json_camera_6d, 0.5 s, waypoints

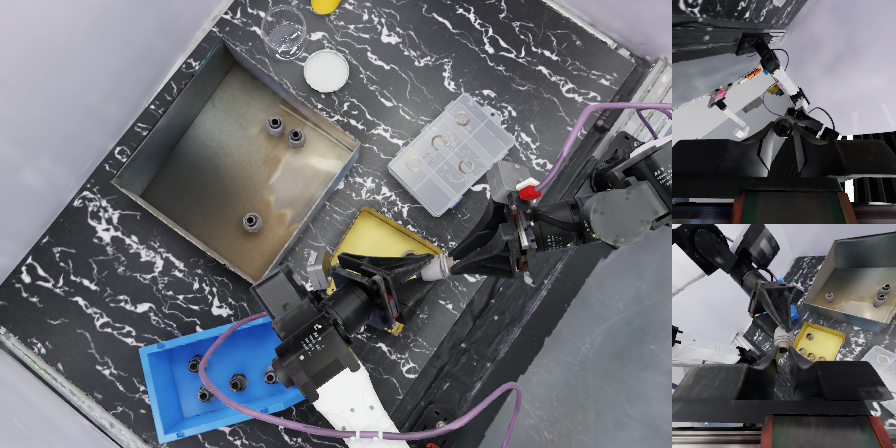R 157 46 721, -95 21 23, -4 -83 56, 18. L 114 60 739, 71 -51 49, -28 -84 -46, 32. Camera 1027, 0 -14 -99
{"right": {"position": [0.157, 0.046, 0.721], "rotation": [-0.310, -0.523, -0.794, -0.042, -0.826, 0.561], "gripper": 0.018}, "left": {"position": [0.114, 0.060, 0.739], "rotation": [-0.651, -0.192, 0.735, -0.277, -0.841, -0.465], "gripper": 0.032}}

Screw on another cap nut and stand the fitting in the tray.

{"right": {"position": [0.156, 0.043, 0.720], "rotation": [-0.238, -0.971, -0.015, 0.218, -0.069, 0.974], "gripper": 0.000}, "left": {"position": [0.114, 0.061, 0.740], "rotation": [-0.654, -0.187, 0.733, -0.276, -0.843, -0.461], "gripper": 0.000}}
